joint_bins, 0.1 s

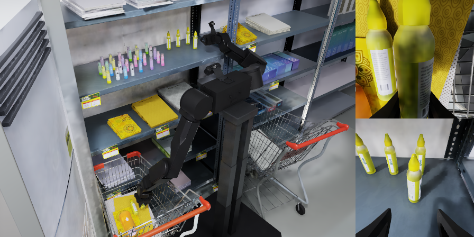R joints -66 56 37 -119 -49 -46 72, 494 -332 490, 95 -5 -30, -5 -100 0, 54. L joints 3 -23 -13 33 5 -14 -26, 225 416 -320, 13 12 -98, -27 -95 -15, 27. Camera -904 1084 1214, 63 -53 -56, -65 -76 0

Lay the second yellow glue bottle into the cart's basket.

128 125 130 136 127 133 120 141 128 128 128 128 128 128 128 97
